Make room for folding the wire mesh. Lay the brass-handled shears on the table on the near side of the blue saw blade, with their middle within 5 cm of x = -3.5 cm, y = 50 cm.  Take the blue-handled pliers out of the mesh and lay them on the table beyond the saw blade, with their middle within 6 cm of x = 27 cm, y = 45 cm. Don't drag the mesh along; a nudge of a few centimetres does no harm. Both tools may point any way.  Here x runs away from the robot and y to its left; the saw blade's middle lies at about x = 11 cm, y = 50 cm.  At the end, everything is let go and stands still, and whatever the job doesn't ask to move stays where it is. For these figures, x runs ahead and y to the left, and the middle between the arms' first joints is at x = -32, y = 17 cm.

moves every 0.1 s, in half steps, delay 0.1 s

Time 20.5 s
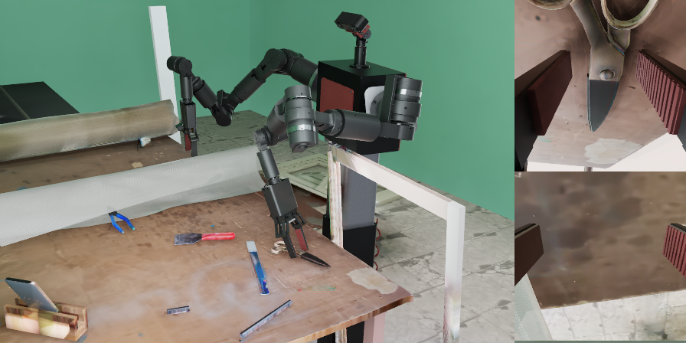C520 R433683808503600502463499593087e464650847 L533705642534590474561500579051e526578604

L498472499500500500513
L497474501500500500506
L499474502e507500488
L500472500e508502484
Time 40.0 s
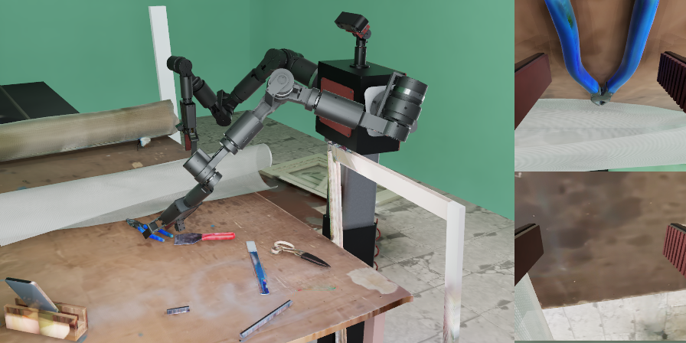C520 R433683808503600502463499593087e464650847 L416705678442567546438500422079e516583659

hold
hold
hold
L500498500500500500460
L500500500500500500460
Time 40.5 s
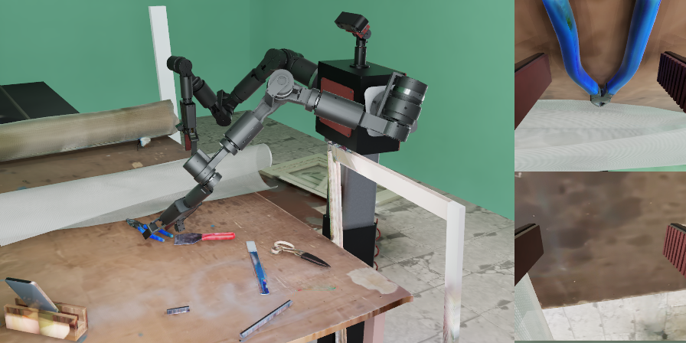C520 R433683808503600502463499593087e464650847 L415705678442567546438500422075e516583659

L500500500500500500460
L500502500500500500460
L502500501500500500460
L502500501500500500460
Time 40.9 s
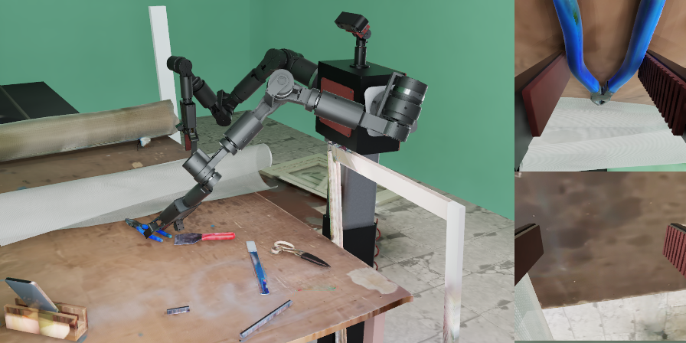C520 R433683808503600502463499593087e464650847 L415705678441567546438500422054e516583659

hold
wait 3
L505492493
L511484487
L515482482
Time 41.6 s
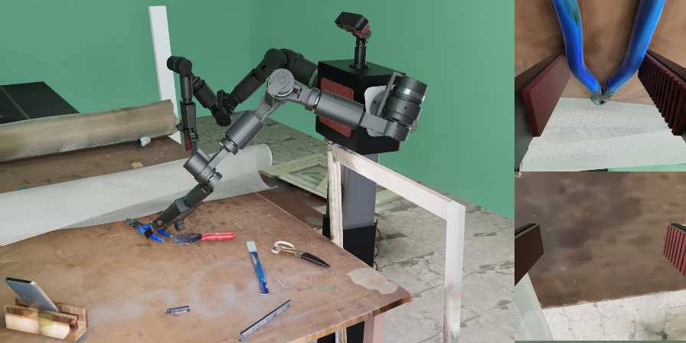C520 R433683808503600502463499593087e464650847 L415705678442567546438500422054e516583659

L513478483501500503490
L513478483
L512480485
L509478486
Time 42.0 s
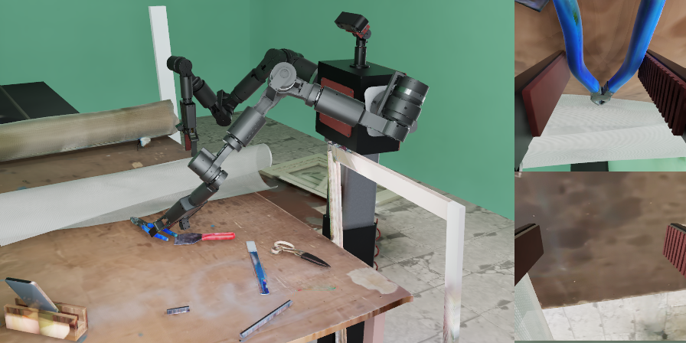C520 R433683808503600502463499593087e464650847 L420702675442567547438500422054e517578658

L509476488502498501490
L509474488
L509474486501500503490
L509474486
